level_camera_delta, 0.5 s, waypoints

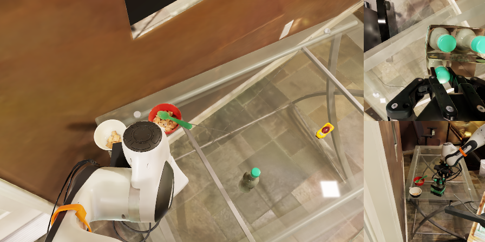R -68 802 207, -1 100 -1, 1 1 100, 26. Camera 958, 0 89 45, 100 1 0

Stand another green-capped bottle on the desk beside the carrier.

R513362502501500500474
